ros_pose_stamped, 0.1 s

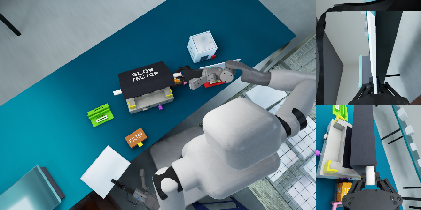R 428 -54 249, 54 71 -45, 70 -9 70, 23. L 96 490 3, 79 61 0, -1 0 -100, 5. Camera 64 237 1263, 24 -12 -96, -43 -90 1
right_pose: {position: {x: 0.4280, y: -0.0545, z: 0.2485}, orientation: {x: -0.520, y: -0.675, z: -0.523, w: 0.003}}
right_gripper: {position: 0.0234}
left_pose: {position: {x: 0.0959, y: 0.4897, z: 0.0028}, orientation: {x: -0.634, y: 0.315, z: -0.311, w: 0.634}}
left_gripper: {position: 0.0054}

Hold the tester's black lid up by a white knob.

right_pose: {position: {x: 0.4329, y: -0.0557, z: 0.2534}, orientation: {x: -0.520, y: -0.674, z: -0.524, w: 0.000}}
right_gripper: {position: 0.0228}
left_pose: {position: {x: 0.0961, y: 0.4896, z: 0.0029}, orientation: {x: -0.634, y: 0.315, z: -0.312, w: 0.634}}
left_gripper: {position: 0.0000}
